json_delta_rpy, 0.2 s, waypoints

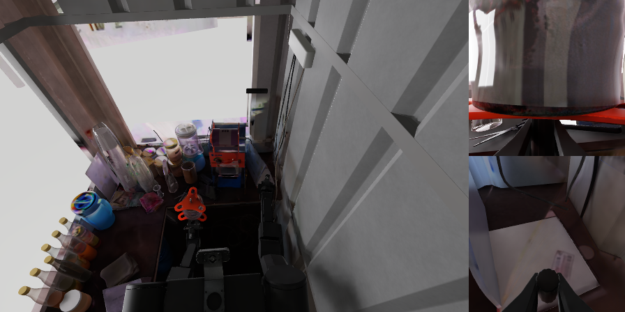R 676 -287 52, 90 -16 -41, -18 -98 0, 17. L 495 164 50, 86 -4 50, 0 -100 -8, 18. Camera -100 -62 1188, 67 -2 -75, -7 -100 -3

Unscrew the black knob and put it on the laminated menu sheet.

{"right": {"position": {"x": 16.7, "y": -10.2, "z": -6.5}, "rotation": {"roll": 0.0, "pitch": 0.6, "yaw": -0.2}, "grip": 0.00}, "left": {"position": {"x": 0.0, "y": 0.0, "z": -0.1}, "grip": 0.00}}
